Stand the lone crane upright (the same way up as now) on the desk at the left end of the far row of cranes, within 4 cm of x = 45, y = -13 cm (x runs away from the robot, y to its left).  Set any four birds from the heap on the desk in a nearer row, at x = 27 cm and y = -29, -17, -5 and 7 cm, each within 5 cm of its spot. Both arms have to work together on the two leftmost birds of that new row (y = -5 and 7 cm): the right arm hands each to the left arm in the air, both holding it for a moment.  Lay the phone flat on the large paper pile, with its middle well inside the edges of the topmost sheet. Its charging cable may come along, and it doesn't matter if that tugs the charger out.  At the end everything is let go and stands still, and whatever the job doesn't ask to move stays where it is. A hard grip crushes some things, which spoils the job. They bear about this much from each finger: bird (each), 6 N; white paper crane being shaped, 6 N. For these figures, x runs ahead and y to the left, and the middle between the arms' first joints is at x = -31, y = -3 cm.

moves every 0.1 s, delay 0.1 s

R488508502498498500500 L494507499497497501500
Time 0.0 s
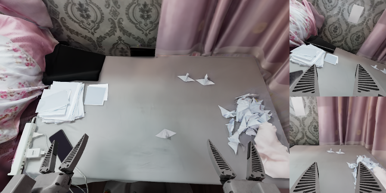C561 R562623281506534594600499494119e533576120 L428626284503536593594469509118e440577122

R477517504496495500500 L487514498495493502500
R472521505495494500473 L484516498494492502500e487506502
R470521505495494499473 L484517497493492502500e481508502
R471520505495494499490 L489516498493493503500
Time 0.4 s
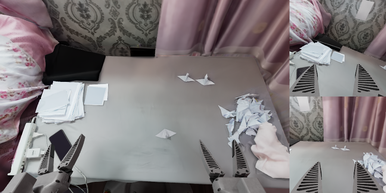C561 R552630282500539592600499500095e535580121 L423632283492543590594472521118e439579123

R471521506495494500467 L488515498494492503492
R471521506495494500466 L484516498494492503492e488516508
R471521506495494499483 L483517498493492502500e484519510
R483512504497496499500 L493511500496496501500
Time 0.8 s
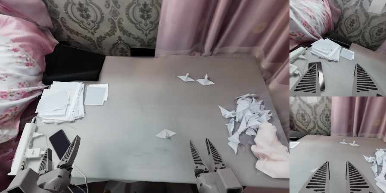C561 R540639284492546588600499509052e539587124 L416638282480551584591479535110e436584125

R484512505497496499486 L493509500497496502500
R476518506496495499486 L488515498494493502500e492519513
R471521507495494500493 L485518498493491502500e491524517
R483512506497496499500 L494510501497496502500
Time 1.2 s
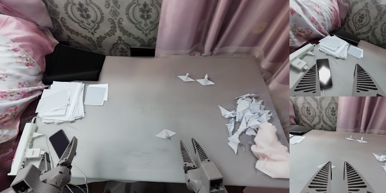C561 R531646286487551585599500515038e541593129 L411644281470556577588485545110e434591130

R484511507498496499500 L493511501496496502495
R479516507496496500500 L487515499494493502495
R479516507496496500500 L487515500495493502500e498522520
R486510507498496499500 L491510500496495501500e491515515
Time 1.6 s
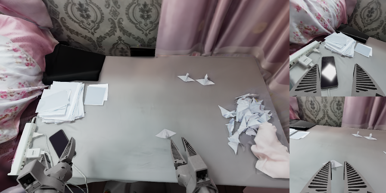C561 R522653289482556581598501521038e542601135 L405650280461560569584491554106e434599137

R491507505499497499500 L493510502496496501500
R492506504 L492510502496495502500
R493505503499499500500 L493510501497495501500
R496504503499499500500 L494508501497497501500
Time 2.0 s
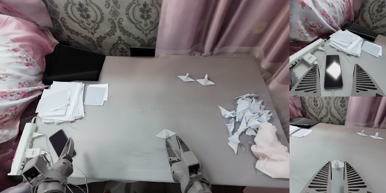C561 R519655290480557579597501524038e542604139 L403653281456563564580496560106e434605143

R497503503 L494507500497497501500e500508510
R496503502499499500500 L494505500498497501500
R497502501e499503504 L499503501e494503503
L499504500
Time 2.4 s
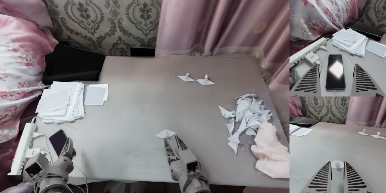C561 R518656291479558579597501525038e542606141 L401655281453564560578498563106e435608146

L497504501499499501500
Re500501501 L498503500e500504505
L498503501499499500500
L496504500498498500500
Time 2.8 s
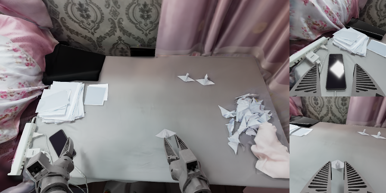C561 R518656291479558579597501525038e542606141 L400656281452564560577499563106e434608147

L498504500
L500502500
hold
hold
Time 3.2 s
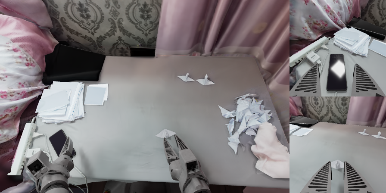C561 R518656291479558579597501525038e542606142 L399657281451565558576500564106e435610149

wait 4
R499505504 L498507503
R497511508 L496513506
R495514513500500500489 L495516511501500500490
R495514516501500500489 L493518513501500500490
R496514516501501500495 L493518512501500500495
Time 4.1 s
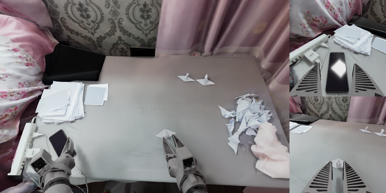C561 R517662294479559578597501526030e541608144 L397663283451566557576501565098e434611151

R496513515 L494516511
R497511514 L494514509
R498509513 L495512508
R498505510501500501492 L497508506
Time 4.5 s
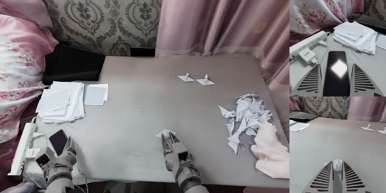C561 R515669298480560578597500525027e540611149 L395670287451565557576501565095e432613153

R499502507501500501492 L498504505
R500500504 L499501503500500501466
R501499502 L500500502500500501466
R502499502501501500493 L501501501500501500484
